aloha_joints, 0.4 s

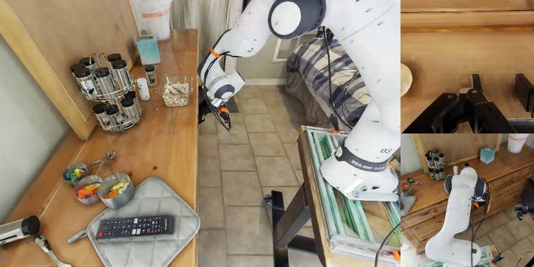R joints -25 52 -2 -102 105 153 -137, 626 -269 -181, 64 16 -76, -23 97 1, 40. Camera 384 500 485, 18 -70 -69, -97 -23 -2
[-0.437, 0.904, -0.032, -1.775, 1.836, 2.672, -2.394, 0.46]

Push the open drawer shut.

[-0.424, 0.915, -0.021, -1.729, 1.847, 2.680, -2.387, 0.50]
